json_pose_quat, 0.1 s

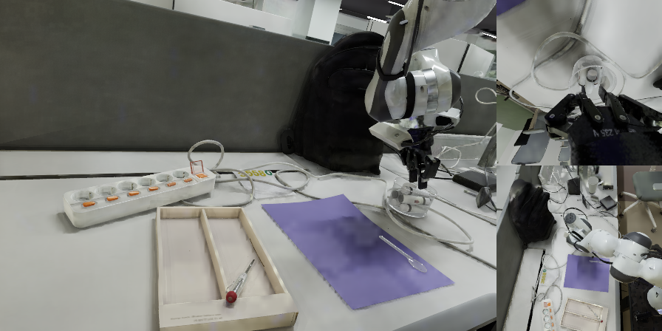R 534 -482 87, -13 -35 -93, 94 -34 -1, 38. Camera 78 330 350, 80 -48 -36, -45 -88 18
{"arm": {"position": [0.534, -0.482, 0.087], "rotation": [0.106, 0.804, 0.563, -0.158], "gripper": 0.038}}

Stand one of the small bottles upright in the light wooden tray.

{"arm": {"position": [0.531, -0.482, 0.076], "rotation": [0.104, 0.810, 0.555, -0.155]}}
